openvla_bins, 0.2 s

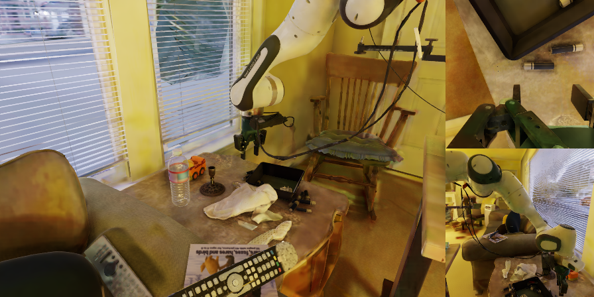R 106 26 1100, 0 91 42, -84 22 -49, 60. Camera 544, -1 -91 -40

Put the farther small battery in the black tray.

128 134 130 127 128 128 174
